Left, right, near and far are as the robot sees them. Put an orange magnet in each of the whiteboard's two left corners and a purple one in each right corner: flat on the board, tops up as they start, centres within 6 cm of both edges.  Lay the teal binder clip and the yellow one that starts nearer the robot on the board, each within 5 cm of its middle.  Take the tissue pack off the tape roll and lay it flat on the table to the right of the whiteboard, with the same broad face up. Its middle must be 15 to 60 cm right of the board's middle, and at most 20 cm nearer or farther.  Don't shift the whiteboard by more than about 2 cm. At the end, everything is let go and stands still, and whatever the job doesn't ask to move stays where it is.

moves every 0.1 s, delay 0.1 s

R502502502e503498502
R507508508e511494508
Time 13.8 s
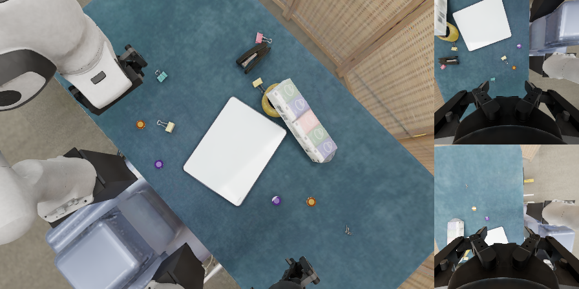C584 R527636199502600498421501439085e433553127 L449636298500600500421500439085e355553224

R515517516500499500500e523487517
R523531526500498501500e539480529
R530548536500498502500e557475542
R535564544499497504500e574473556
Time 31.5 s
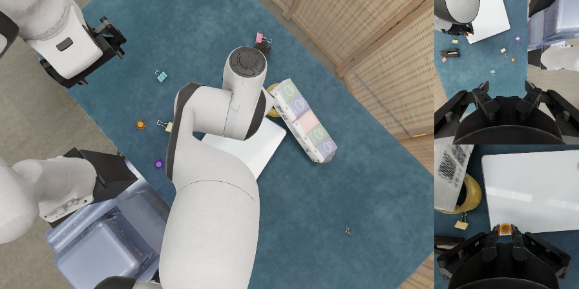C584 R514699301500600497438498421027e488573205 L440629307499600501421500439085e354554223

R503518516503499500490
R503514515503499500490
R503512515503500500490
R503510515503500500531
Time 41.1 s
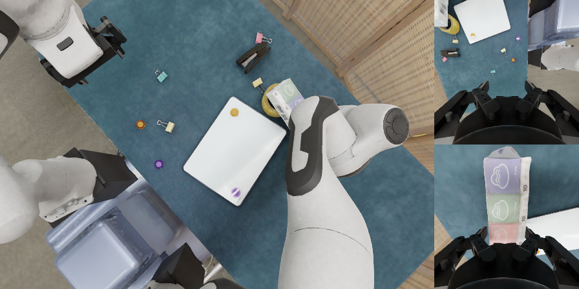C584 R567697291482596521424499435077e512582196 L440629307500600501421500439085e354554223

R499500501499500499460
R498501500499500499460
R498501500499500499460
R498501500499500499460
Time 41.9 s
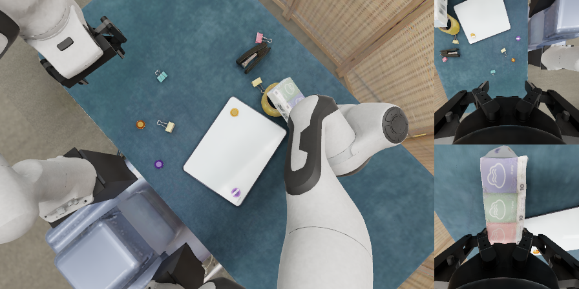C584 R567697291482596521424500435065e512582196 L440629307500600501421500439085e354554223

R500501498
R500501497
R500501497
R500501497
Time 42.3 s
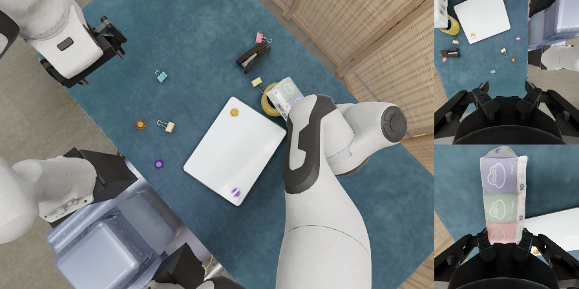C584 R567697291482596521424500435065e512582196 L440629307500600501421500439085e354554223

R500501497
R500501497
R502490493499499500490
R505480490499498499490
R511478476498496497490
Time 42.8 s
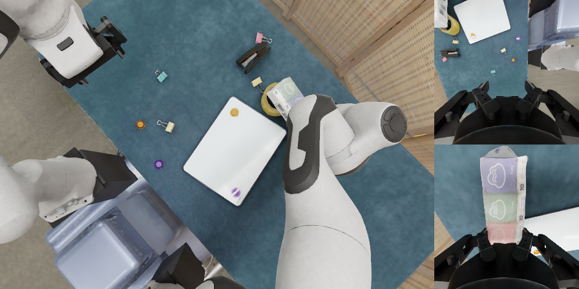C584 R567697291483596521424500435065e512582196 L440629307500600501421500439085e354554223

R515478464496494496490
R518480455495491495490
R518483450495490496490
R518486449496489496490
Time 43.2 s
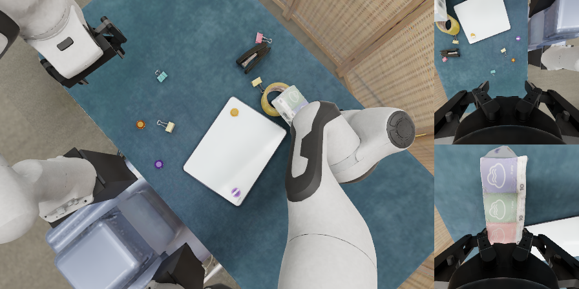C584 R572695283487598516426501433065e511579194 L440629307500600501421500439085e354554223

R517488449496489496490
R517489450496488495490
R517489451496488495490
R517489453496489495490
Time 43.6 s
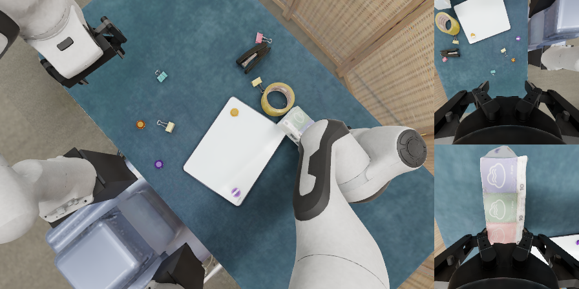C584 R579696267491599508433500426065e511575189 L440629307500600501421500439085e354554223

R517490454497489494490
R518494456497489494490
R517499457497489494490
R513506465497490495490
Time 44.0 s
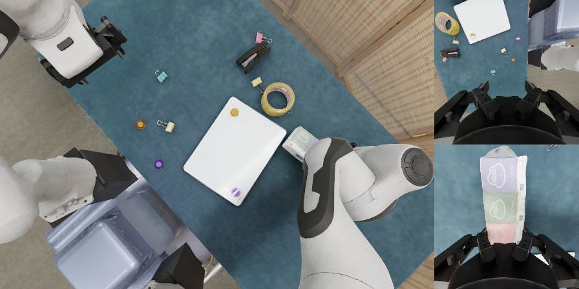C584 R584697256495600503439500421065e511573186 L440629307500600501421500439085e354554223

R509512474498491495490
R505514486499493497490
R503514494500494498490
R503511500501496499490
